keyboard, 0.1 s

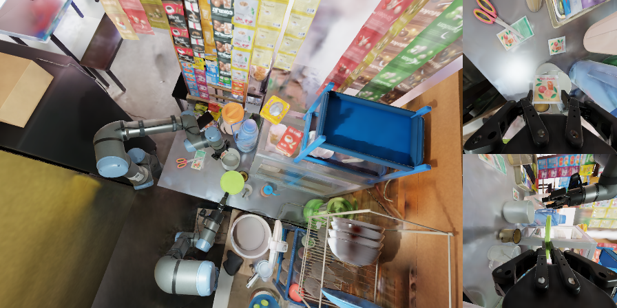R -24 1240 109, 40 17 90, 7 -99 16, 10. L -48 1278 368, 14 99 -7, 67 -4 74, 64. Camera 1496, 0 96 28, 100 0 0

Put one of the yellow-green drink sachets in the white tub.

R> x10 L> d6 f1 w2 k1 q4 l1 x10
